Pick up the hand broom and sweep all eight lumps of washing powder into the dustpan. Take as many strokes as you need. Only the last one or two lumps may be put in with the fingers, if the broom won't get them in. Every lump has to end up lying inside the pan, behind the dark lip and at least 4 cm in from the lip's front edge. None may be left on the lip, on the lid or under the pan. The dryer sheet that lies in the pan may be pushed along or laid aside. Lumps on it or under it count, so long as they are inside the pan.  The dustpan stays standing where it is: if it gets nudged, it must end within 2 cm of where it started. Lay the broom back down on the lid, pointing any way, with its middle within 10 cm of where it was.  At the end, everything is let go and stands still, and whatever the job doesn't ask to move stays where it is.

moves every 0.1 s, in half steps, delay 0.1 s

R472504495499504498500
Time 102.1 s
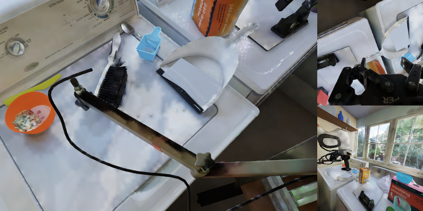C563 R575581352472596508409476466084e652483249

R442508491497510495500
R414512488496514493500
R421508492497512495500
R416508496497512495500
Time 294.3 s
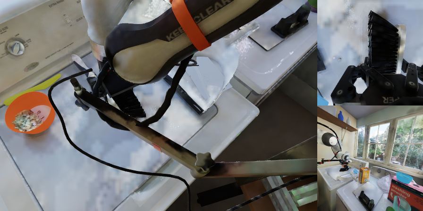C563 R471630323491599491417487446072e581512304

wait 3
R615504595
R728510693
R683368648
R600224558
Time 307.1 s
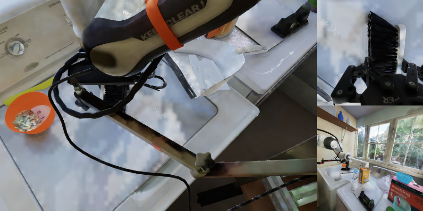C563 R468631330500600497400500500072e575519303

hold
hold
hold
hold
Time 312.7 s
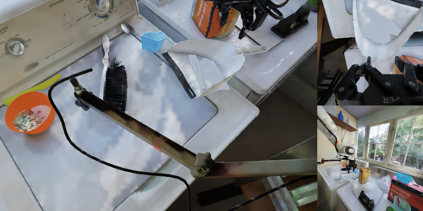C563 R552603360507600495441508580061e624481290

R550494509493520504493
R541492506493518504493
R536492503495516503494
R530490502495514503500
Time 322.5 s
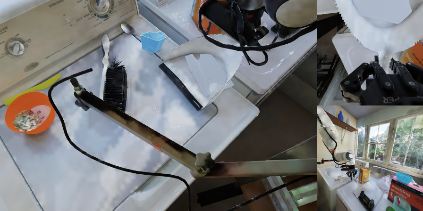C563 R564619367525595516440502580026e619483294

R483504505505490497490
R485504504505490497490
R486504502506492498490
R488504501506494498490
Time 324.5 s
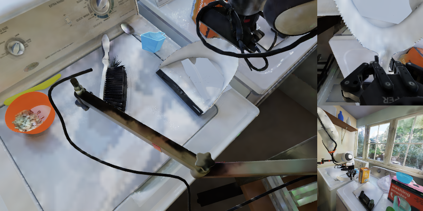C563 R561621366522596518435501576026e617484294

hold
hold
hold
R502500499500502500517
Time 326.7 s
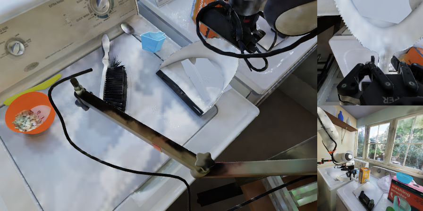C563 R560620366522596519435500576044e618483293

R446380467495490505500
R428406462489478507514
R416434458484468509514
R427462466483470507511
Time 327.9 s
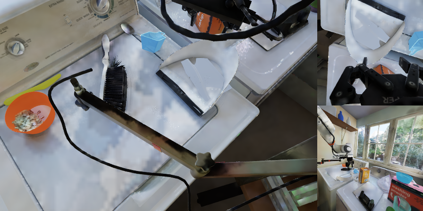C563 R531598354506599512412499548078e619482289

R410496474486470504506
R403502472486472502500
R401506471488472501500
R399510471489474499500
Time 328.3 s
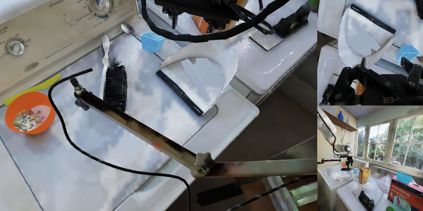C563 R519598351502600509407499536084e613484291

R395512470489474499500
R392514469489474499500
R393514471489474499500
R393516471489474499500
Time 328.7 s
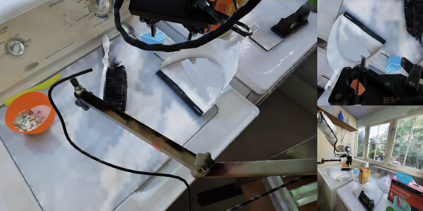C563 R506599346501600506403500524084e605488293

R393516473489474499500
R400516473492476500500
R420512480492482500500
R431510481492484500500
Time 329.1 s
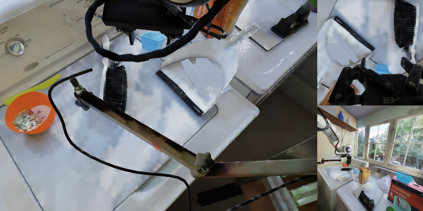C563 R493601342500600504401500514084e597493296

R440508483491484498500
R443506482493484498500
R448506483494486500500
R454506483494488500500
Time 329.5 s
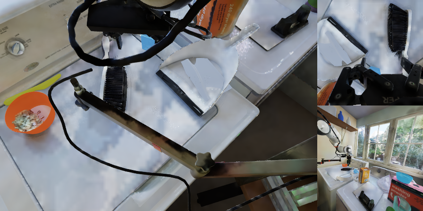C563 R486602341500600503400500509084e592497297

R461506486494490500500
R465506487493490498500
R465504487493490498500
R465504485494490500500
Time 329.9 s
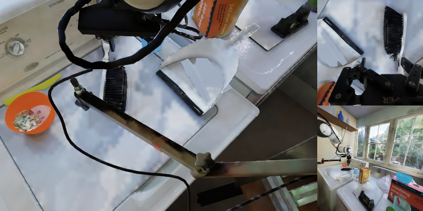C563 R482603340500600502400500506084e590500298

R467504484494490500500
R475504486496492499500
R482504488496494499500
R485502490496494499500
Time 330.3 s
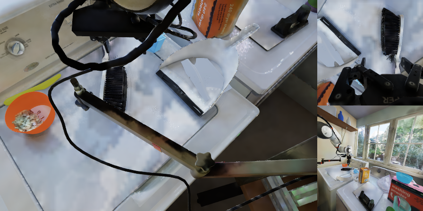C563 R480603339500600502400500504084e588501299

R487502491496494499500
R487502491496494499500
R490502492496496499500
R493502496
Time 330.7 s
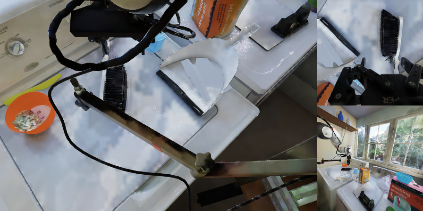C563 R478603338500600501400500502084e587502299

hold
hold
hold
hold
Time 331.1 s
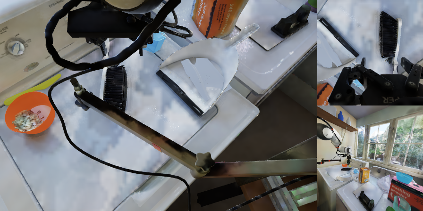C563 R477603338500600500400500501084e586503299

hold
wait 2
R501500502500484500500
R497500505500468500500
R496500507500456500500
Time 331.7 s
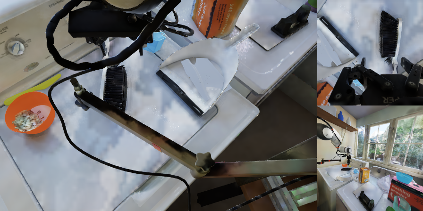C563 R478603338500600500400500497084e586503299

R492502510500452500500
R490502511500450500494
R489504513500448500494
R490504515502448499493
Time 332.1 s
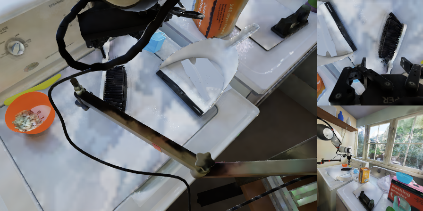C563 R477603338500600499404500473080e586504299

R490504517502446499500
R491504519504446499500
R491502519504446499500
R489502520504446501500
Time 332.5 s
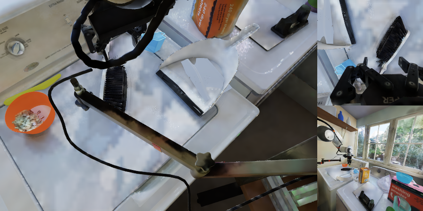C563 R476604339500600498414500448076e585505301

R489502520502446501500
R489502522502446501494
R491502521504446499494
R489502522504446499493
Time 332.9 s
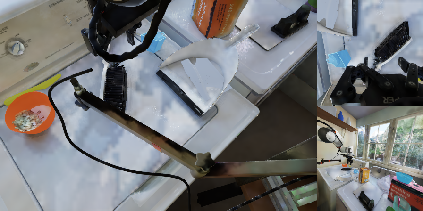C563 R475604340500600498432499427072e584507303

R489504520504446501500
R486504518502446501500
R489504520502446501500
R487502520504446501500
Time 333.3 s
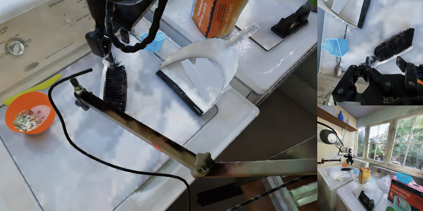C563 R473604341500600498454499411067e584509305

R487502522504446501500
R487502520504446501494
R487504520502448501494
R485504521502448501494
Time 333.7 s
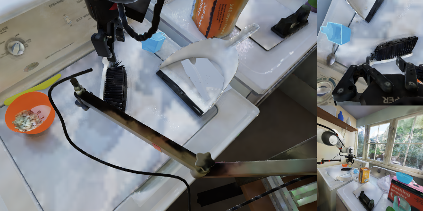C563 R472605343501600498480499402063e583511306

R485504521502446501500
R483504521506446498500
R483504521508446498500
R481504522512448497500
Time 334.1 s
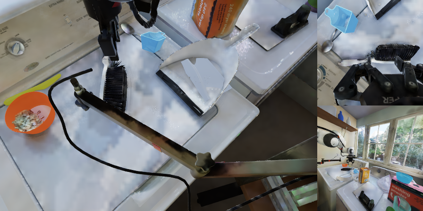C563 R471606344502600499507499400059e582513308

R481506522511448495500
R479506522513448494500
R477506523513448494500
R475506521513448494500
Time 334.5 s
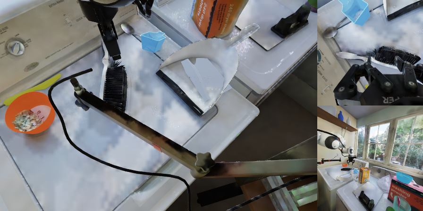C563 R470607346505600503533501406059e580516309

R474506519513448494500
R474506519515448494500
R475506521515448496500
R474506519515448496495
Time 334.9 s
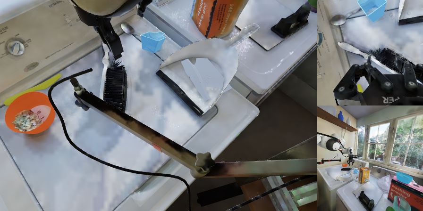C563 R468609347507599509557504418059e577519308

R474506519514448496495
R474506519514448496495
R472508520514446496500
R470508520514446496500
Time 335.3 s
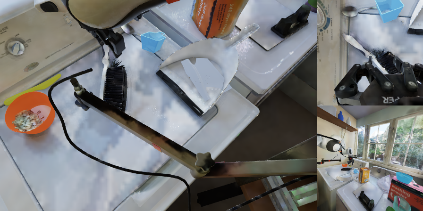C563 R467610349508598516577504436054e576521308

R466508520514446498500
R463508518514446498500
R462508519513446501500
R461508517513446501500
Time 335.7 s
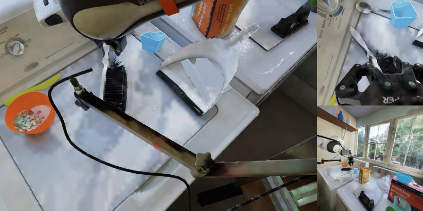C563 R466612351508597522591502458054e575523307

R463508516513446501500
R468504513511460503500
R470504510511460503500
R470504510511456501500
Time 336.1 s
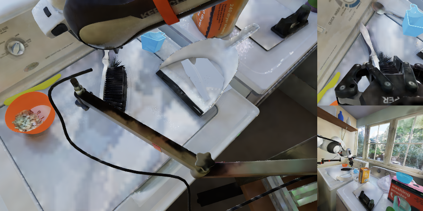C563 R463613353505596527598500480054e574524308

R475504507509464502500
R475506507509462502500
R473508507509456502500
R474506505507464504500
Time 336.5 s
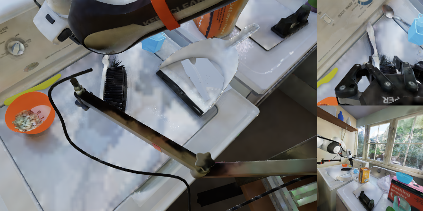C563 R461614354503595531600498498054e574525308

R480502501506476507500
R484500500504486507500
R485496500502490508500
R487496499502492508500
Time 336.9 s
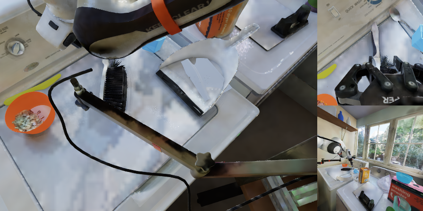C563 R460615355501594533600496508054e574525308

R487496499502494508500
R492496500502496506500
R496496499
hold
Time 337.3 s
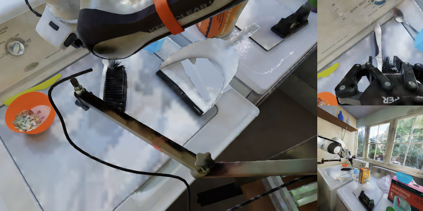C563 R458615355497594534599499511054e574525309

R501496498
R504496499
R504496499
R504496501
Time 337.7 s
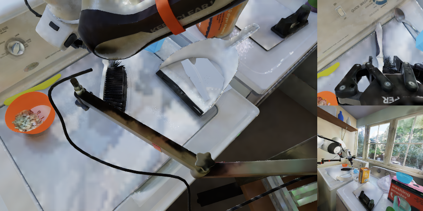C563 R458615355497594533599499512054e574525309

R502496501
hold
hold
hold
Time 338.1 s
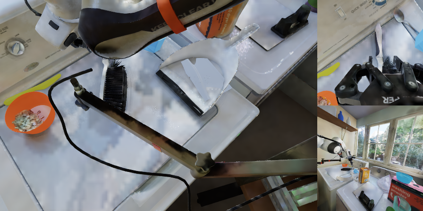C563 R458614355496594534599500512054e575524309

hold
R500522508500500500495
R498542515500500500495
R494560522500500500494
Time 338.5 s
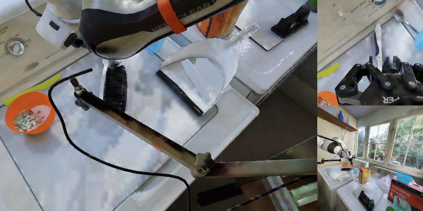C563 R459615355497594534599499511050e575524309

R486568525
R482560519
R478552518
R476544519
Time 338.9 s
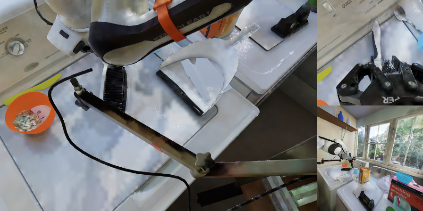C563 R460623357498594534599498511046e574527310

R474532517
R475530515
R475528515
R475528515
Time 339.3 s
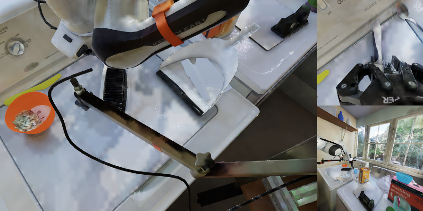C563 R460627358498594533599498511046e573530311

R475530515
R475530515
R477532514
R477526514
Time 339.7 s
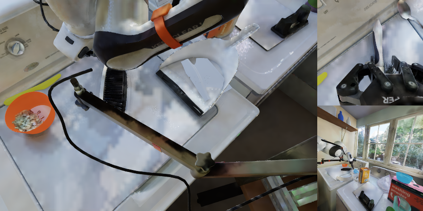C563 R460629359498594533599498510046e572532311

R476522513
R478516510
R477512508
R477510508
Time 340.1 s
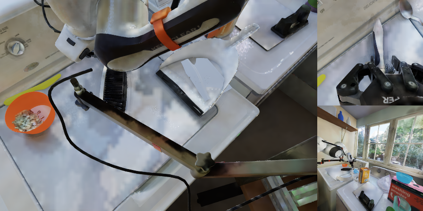C563 R460631360498594533599498510046e572533312

R479510508
R479510506
R481504505
R487498506
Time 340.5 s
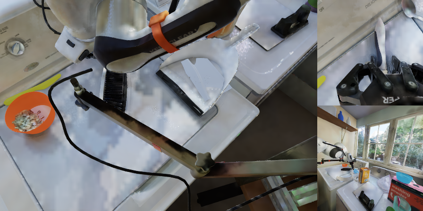C563 R458633360497594533599499510046e571535312

R491494505
R497492505
R502494501
R506498500
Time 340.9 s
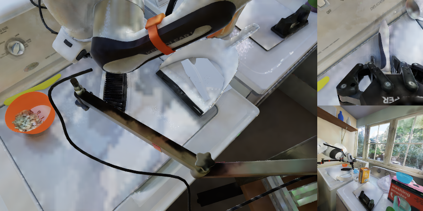C563 R456632361496594534599500511046e570537311

R508500498
R507500496
R507500496
R507500496
R507500496
R507500496
R505500497
R505498497
R504498499
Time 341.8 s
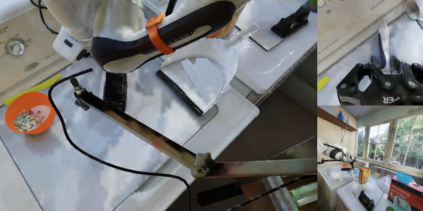C563 R456633361496594534599500511046e570537311

R504496499
R504496499
R504496499
R504496499
R504496499500500500460
R504498499500500500460
R504498499500502500460
